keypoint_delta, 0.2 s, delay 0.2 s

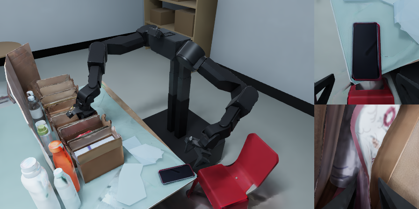R -412 749 946, -28 96 6, -78 -27 56, 33. L 163 810 718, -55 82 -18, -29 1 96, 99. Base. Camera 893, 0 56 83, 100 0 0

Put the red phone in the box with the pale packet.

R500505498479492514518505486 L501506500499500501500502502 B500500500
